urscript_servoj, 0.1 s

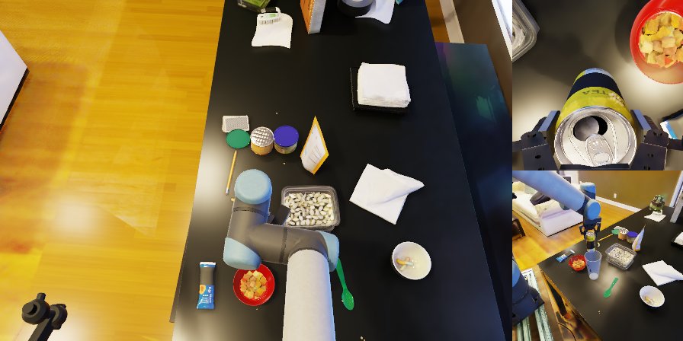R joints -189 -80 118 -128 -90 111, 498 53 177, 0 0 -100, -87 50 0, 54. Camera 199 46 1116, 46 0 -89, 0 -100 0
servoj([-3.3058, -1.3903, 2.0592, -2.2353, -1.5716, 1.9300])
rq_move(93)

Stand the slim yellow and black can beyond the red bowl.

servoj([-3.3060, -1.3669, 2.0748, -2.2739, -1.5712, 1.9298])
